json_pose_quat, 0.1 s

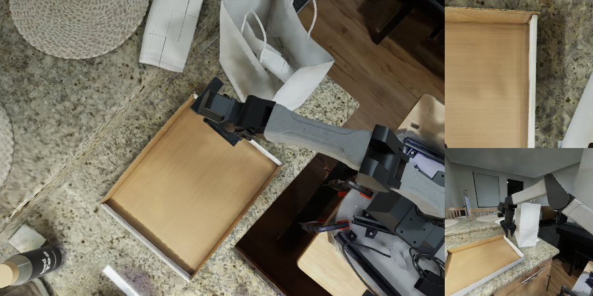R 505 150 108, 32 -1 -95, 2 -100 1, 35. Camera 422 309 1066, 8 -11 -99, -78 -63 0
{"arm": {"position": [0.505, 0.150, 0.108], "rotation": [0.004, 0.987, 0.009, 0.160], "gripper": 0.035}}

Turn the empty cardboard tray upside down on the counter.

{"arm": {"position": [0.499, 0.147, 0.085], "rotation": [0.004, 0.992, 0.008, 0.126], "gripper": 0.036}}
